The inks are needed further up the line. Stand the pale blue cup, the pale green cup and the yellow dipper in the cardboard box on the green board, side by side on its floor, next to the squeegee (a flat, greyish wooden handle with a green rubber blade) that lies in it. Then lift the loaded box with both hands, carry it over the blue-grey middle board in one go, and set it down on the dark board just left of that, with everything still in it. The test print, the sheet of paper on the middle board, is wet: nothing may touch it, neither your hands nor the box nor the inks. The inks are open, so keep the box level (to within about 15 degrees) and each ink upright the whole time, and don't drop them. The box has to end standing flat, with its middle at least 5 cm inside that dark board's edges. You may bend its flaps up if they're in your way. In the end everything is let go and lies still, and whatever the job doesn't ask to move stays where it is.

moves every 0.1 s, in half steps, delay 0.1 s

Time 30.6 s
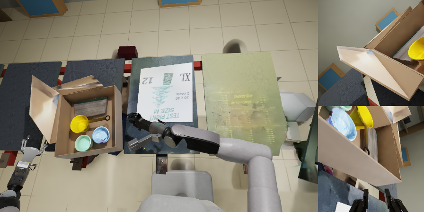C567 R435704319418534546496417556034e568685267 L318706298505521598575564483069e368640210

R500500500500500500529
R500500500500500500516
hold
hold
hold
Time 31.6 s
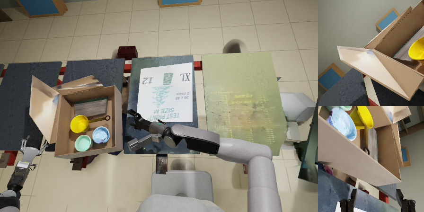C567 R435704319418534546496417556069e568685267 L318706298505521598575564483069e368640210

hold
hold
hold
hold
hold
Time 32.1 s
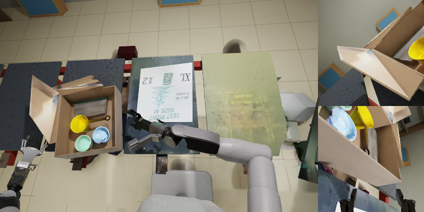C567 R435704319418534546496417556069e568685267 L318706298505521598575564483069e368640210

done
